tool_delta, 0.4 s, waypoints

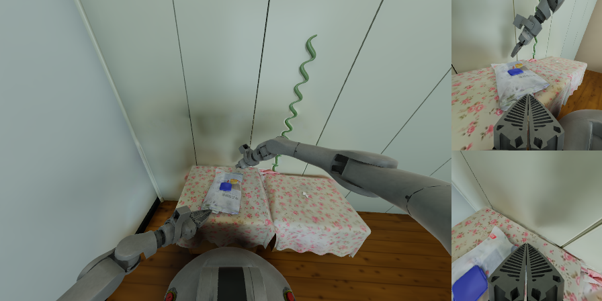R 82 580 688, -34 77 54, 85 0 53, 0. L -76 613 370, 64 42 65, 71 0 -70, 0. Base. Camera 655, 0 54 84, 100 -1 0

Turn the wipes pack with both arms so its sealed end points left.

R491505526 L485501507499500501500 B500500500
